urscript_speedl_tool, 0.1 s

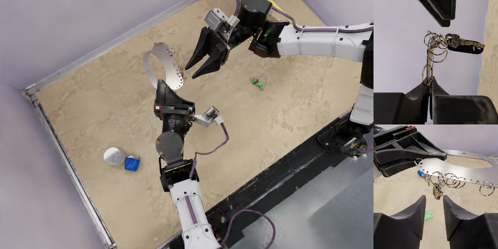R 15 571 297, -81 1 -59, -59 1 81, 27. L -60 560 250, 6 -1 100, 2 100 0, 2. Camera 809, 0 97 24, 100 0 0

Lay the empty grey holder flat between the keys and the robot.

speedl(in_tool([-0.011, 0.003, 0.013, 0.16, 0.03, 0.02]), a=5) # right
rq_move(174) # right
speedl(in_tool([-0.012, 0.007, 0.000, -0.01, 0.03, -0.04]), a=5) # left
rq_move(255) # left
